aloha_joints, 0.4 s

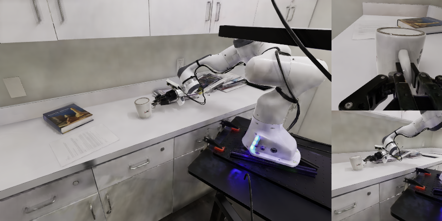R joints -66 76 50 -99 34 130 44, 648 -2 72, 34 92 -17, 94 -35 2, 17. Camera -49 747 555, 55 -69 -47, -78 -62 0
[-1.147, 1.325, 0.876, -1.719, 0.595, 2.264, 0.760, 0.19]

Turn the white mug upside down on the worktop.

[-1.116, 1.324, 0.850, -1.709, 0.576, 2.302, 0.781, 0.00]
